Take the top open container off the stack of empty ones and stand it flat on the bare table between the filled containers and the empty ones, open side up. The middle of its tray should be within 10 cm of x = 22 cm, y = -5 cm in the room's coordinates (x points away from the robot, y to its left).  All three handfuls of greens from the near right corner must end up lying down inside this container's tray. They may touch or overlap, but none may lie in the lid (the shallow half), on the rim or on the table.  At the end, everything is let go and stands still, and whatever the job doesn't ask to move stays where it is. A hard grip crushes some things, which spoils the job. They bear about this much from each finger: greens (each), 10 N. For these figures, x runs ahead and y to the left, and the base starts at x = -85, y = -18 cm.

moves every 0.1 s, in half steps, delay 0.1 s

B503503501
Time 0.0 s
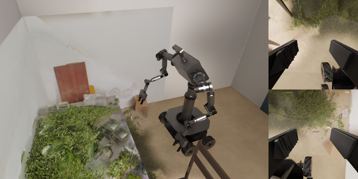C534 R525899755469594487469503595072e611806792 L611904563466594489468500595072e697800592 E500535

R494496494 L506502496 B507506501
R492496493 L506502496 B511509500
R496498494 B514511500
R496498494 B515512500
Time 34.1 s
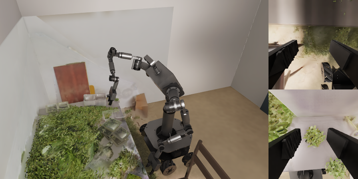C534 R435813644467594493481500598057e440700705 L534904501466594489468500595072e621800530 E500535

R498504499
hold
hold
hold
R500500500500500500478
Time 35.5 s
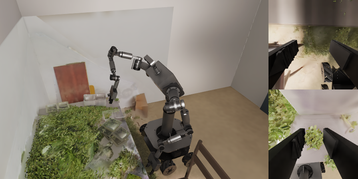C534 R437806644467594495481499598038e442696704 L534904501466594489468500595072e621800530 E500535

R510438431499496502500
R504456442
R503480469
R501494490
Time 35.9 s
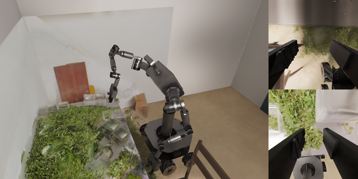C534 R438795632466594493479499598038e445692698 L534904501466594489468500595072e620800530 E500535

R500500500
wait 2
R498500493499500502500e502500494
R493498472e504506478
R488500445499498504500e507516458
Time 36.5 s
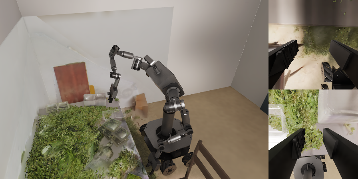C534 R438794630465593493479499598038e446692696 L534904501466594489468500595072e621800530 E500535

R485502423e511524440
R490506409e515532427
R496510403499500502500e521538423
R505514404e526544420
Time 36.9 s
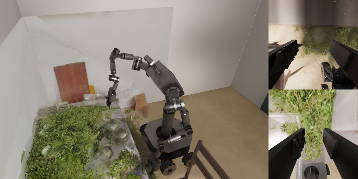C534 R435794613463593492479500598038e449697684 L534904501466594489468500595072e620800530 E500535

R512518413e529546425
R517522423501500496500e530544434
R520522437502502494500e528540444
R518518455e523530459
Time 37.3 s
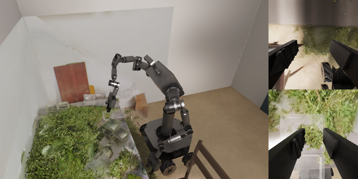C534 R436798596464593493479499598038e454706670 L534904501466594489468500595072e621800530 E500535

R513512475e514518479
R505506491e505506493
hold
hold
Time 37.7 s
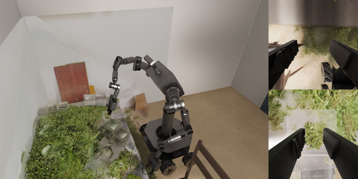C534 R439800591465593493479499598038e457710664 L534904501466594489468500595072e621800530 E500535

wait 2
R501524490e501522492
R509574476e506564477
R516588478e509572476
R513548492e504536489
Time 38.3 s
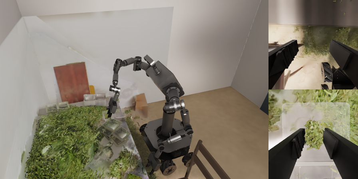C534 R439809588465593494479499598038e458716662 L534904501466594489468500595072e621800530 E500535

R503510499
hold
hold
hold
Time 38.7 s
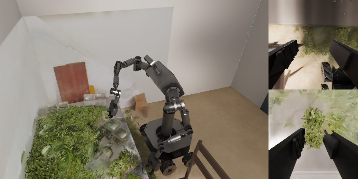C534 R440813588465594494479499598038e459721660 L534904501466594489468500595072e621800530 E500535

hold
hold
hold
R500500500499500497507
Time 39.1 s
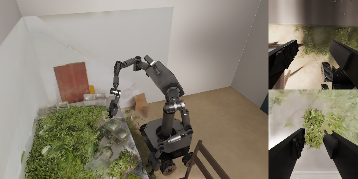C534 R440813588465594494479499598038e459721660 L534904501466594489468500595072e621800530 E500535

R500500500499500497507
hold
hold
hold
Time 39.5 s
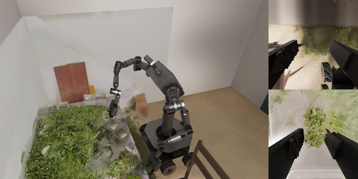C534 R441813587466594493479499598044e459720661 L534904501466594489468500595072e621800530 E500535

hold
R509476503
R520452505
R524430509501498498513
R527422518501496496513
R521434531502490488500
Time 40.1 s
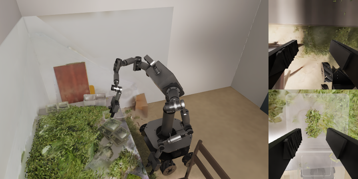C534 R445802590467594494478499597056e457714663 L534904501466594489468500595072e621800530 E500535

R512448543505484480500
R505462540505488481500
R506472532501492485500
R503488516500496494500
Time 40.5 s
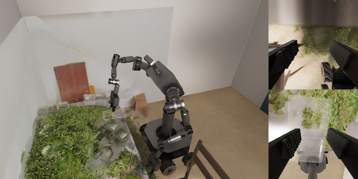C534 R448792597480598494469499595057e452708671 L534904501466594489468500595072e621800530 E500535

R499496504
hold
hold
hold
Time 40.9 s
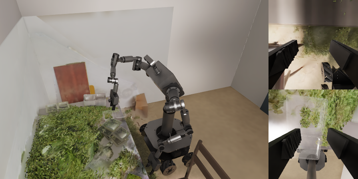C534 R448791599481598494468500595057e450707674 L534904501466594489468500595072e621800530 E500535

R497500503e496498505
R486502516499500504500e492494516
R475506534499498508500e484486533
R466510554499498510500e479478548
R464516572498500512500e476472561
R465522592500500511500e474472572
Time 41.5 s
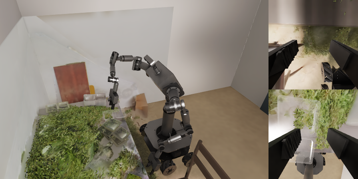C534 R444793607476597493466499594057e447704681 L534904501467594489468500595072e621800530 E500535

R475528606501498509500e476472578
R489534619e480472586
R505538627503500499500e483474589
R520538628502500494500e488478587
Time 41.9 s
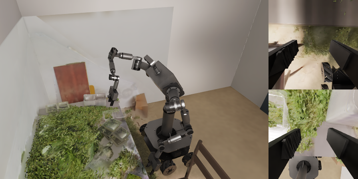C534 R440800630471596493465497594057e443698697 L534904500466594489468500595072e621800530 E500535

R534536625501502492500e493482585
R542532613502502490500e496488575
R545526593502502490500e499492561
R541520570502502490500e501494545
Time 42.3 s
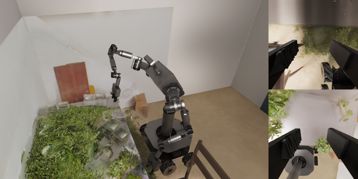C534 R448807654477597494466498594057e441695713 L534904500466594489468500595072e621800530 E500535

R526510541500502494500e501496528
R509504516e500498513
hold
hold
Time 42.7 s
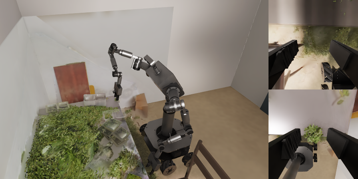C534 R452809662481598494467499594057e441694718 L534904501466594489468500595072e621800530 E500535

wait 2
R501512498e502496488
R499532497e504490465
R497536501e506490460
R499518504e504494478
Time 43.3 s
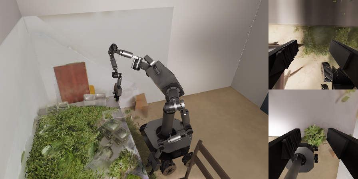C534 R452813661481598493468500595057e442693716 L534904501466594489468500595072e620800530 E500535

R499504502
hold
hold
hold
R500500500500500500478
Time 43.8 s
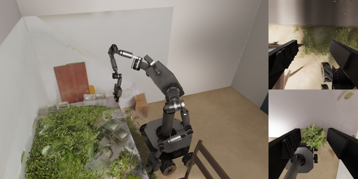C534 R452815662481598494468500595057e442692713 L534904501466594489468500595072e620800530 E500535

R500500500500500500478
R500500500500500500493
hold
hold
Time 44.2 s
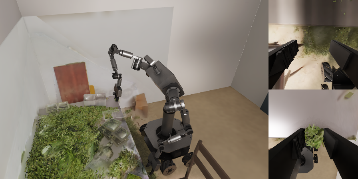C534 R452815662481598494468500595038e442692714 L534904501466594489468500595072e620800530 E500535

hold
R506472502
R511446504
R504436482497490501500
R498436465497480501500
R490444452495474502500
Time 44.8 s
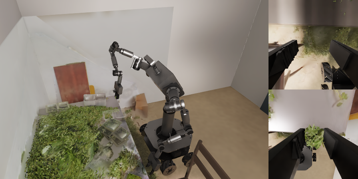C534 R453805660481598493462499593038e445687717 L534904501466594489468500595072e621800530 E500535

R486454444495470502500
R488466455497476501500
R491474465497484501500
R496488482498492499500
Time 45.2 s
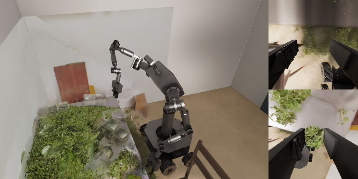C534 R451796650482597487445501584038e446686719 L534904501466594489468500595072e621800530 E500535

R499496496
Re506490496
Re506490494
hold
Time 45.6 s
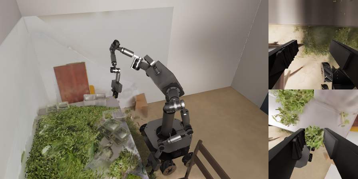C534 R451795649483597486444502583038e446685719 L534904501466594489468500595072e621800530 E500535

hold
hold
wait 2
R499500497e501498496
R497500490499494502500e499502491
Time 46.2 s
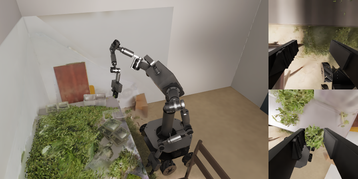C534 R451795649483597486444502583038e446685719 L534904501466594489468500595072e620800530 E500535

R495500479501488503500e496506488
R492498468502486501500e494510481
R491498459500482500500e493512478
R488498451500476500500e491516478
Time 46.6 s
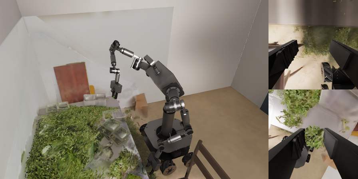C534 R449794644483597485436501577038e446686716 L534904501466594489468500595072e620800530 E500535

R485500446500474500500e490520473
R487500440497472501500e491522471
R487500436497470501500e490524469
R487500434497468501500e489528464
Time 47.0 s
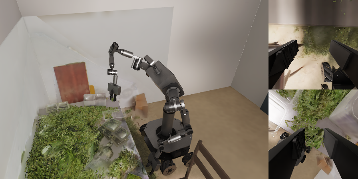C534 R446793632485597480421501562038e444690711 L534904501466594489468500595072e620800530 E500535

R488502432497466501500e489532464
R486504431498466499500e490534462
R487506434498466499500e493536461
R489508436496468501500e494536464
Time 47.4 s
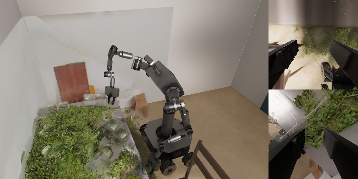C534 R443794618490596476408501539038e442697703 L534904501466594489468500595072e620800530 E500535

R491510437496468501500e493538466
R489510443496468501500e495538466
R489512447496470501500e496538469
R490512452496474501500e497536471
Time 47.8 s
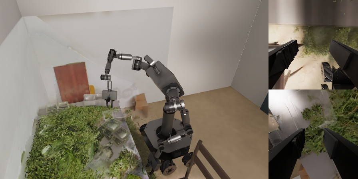C534 R440795605496596471401500515038e440705697 L534904501466594489468500595072e620800530 E500535

R492514457494476500500e499534474
R492514463494478500500e499532478
R492514469496482499500e501530479
R494512475496484499500e502526482
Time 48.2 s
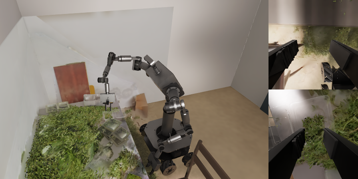C534 R438798597501594467400500497038e440711692 L534904501466594489468500595072e620800530 E500535

R497510480497486501500e501520485
R497508486497492501500e501514490
R499504491498496499500e500508494
Re501504496
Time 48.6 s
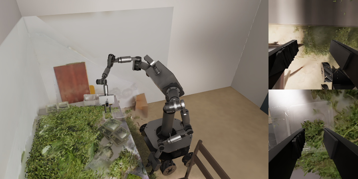C534 R437800594504594465401500488038e440715689 L534904501466594489468500595072e621800530 E500535

hold
hold
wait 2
R497526501e498516499
R498576506e494542498
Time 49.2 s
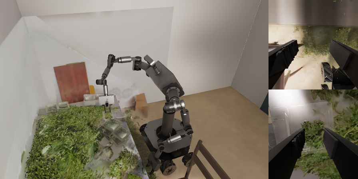C534 R437801593504593465401500488038e440717689 L534904501466594489468500595072e621800530 E500535

R501588509e494548498
R501546509e498526499
R501512504
hold
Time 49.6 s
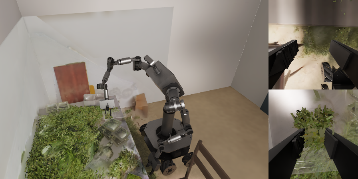C534 R437813594505594465401500488038e440723689 L534904501466594489468500595072e620800530 E500535

hold
hold
R500500500500500500507
R501500498500500500507
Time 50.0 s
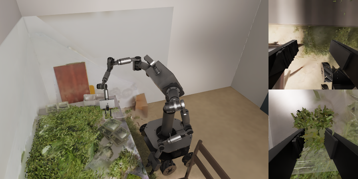C534 R437813594505594465401500488040e440723689 L534904501466594489468500595072e620800530 E500535

hold
hold
hold
hold
R499474510
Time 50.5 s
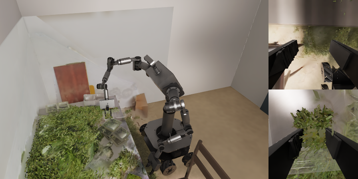C534 R437813594505594465401500488044e439722689 L534904501466594489468500595072e621800530 E500535

R497448520
R501424528500500500513
R506412536500500500513
R522414540
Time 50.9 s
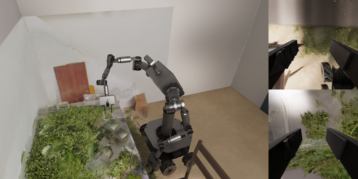C534 R438802599505594466401501487055e439716694 L534904501466594489468500595072e621800530 E500535

R536422541
R532440535
R525454526
R512476513
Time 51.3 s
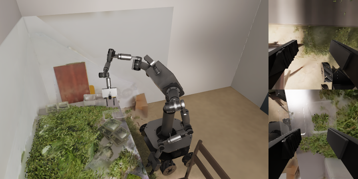C534 R444787606505594465401500487057e438706702 L534904501466594489468500595072e621800530 E500535

R501494503
hold
hold
hold
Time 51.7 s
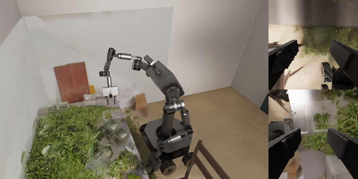C534 R446785608505594465401501487057e439705704 L534904501466594489468500595072e621800530 E500535

hold
hold
hold
hold
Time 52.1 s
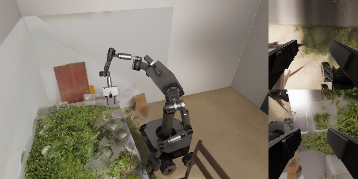C534 R446785608505594465401501487057e439705704 L534904501466594489468500595072e621800530 E500535

hold
hold
hold
hold
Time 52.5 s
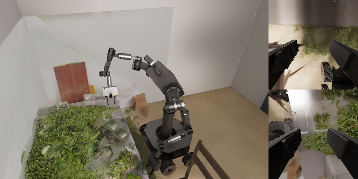C534 R446785608505594465401501487057e439705704 L534904501466594489468500595072e621800530 E500535

hold
hold
hold
hold
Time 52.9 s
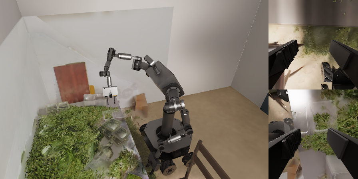C534 R446785608505594465401501487057e439705704 L534904501466594489468500595072e621800530 E500535

done
